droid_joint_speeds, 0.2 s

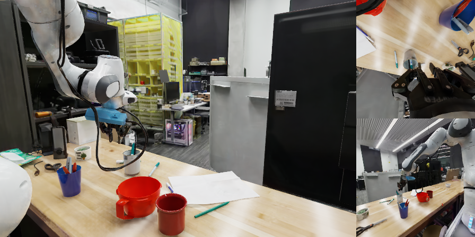R joints 17 6 10 -128 13 152 -8, 543 292 173, 22 25 -94, -42 90 14, 30. Camera -38 -386 442, 82 53 -21, 54 -84 -1

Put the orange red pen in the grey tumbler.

[0.25, -0.61, 0.03, -0.77, 1.32, 0.20, -1.00, 0.65]
